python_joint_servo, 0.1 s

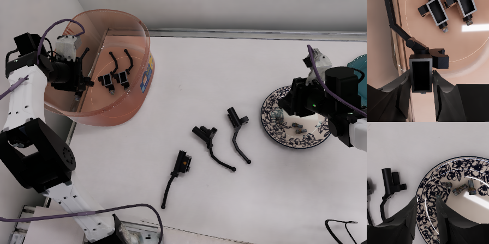R joints 13 97 52 11 -22 13, 410 -137 113, 66 52 -55, 37 -85 -37, 25. L joints 23 119 106 -48 15 31, 456 496 155, 52 -1 -85, -14 -99 -8, 28. Camera 2 3 876, 40 18 -90, 7 -98 -16
right.servo_j([0.229, 1.700, 0.901, 0.191, -0.375, 0.225])
right.gripper.move(0.025)
left.servo_j([0.401, 2.078, 1.858, -0.842, 0.257, 0.537])
left.gripper.move(0.028)

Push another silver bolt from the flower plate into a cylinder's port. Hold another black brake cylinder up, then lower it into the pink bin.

right.servo_j([0.202, 1.726, 0.931, 0.141, -0.360, 0.076])
left.servo_j([0.411, 2.160, 1.773, -0.720, 0.307, 0.540])
left.gripper.move(0.000)
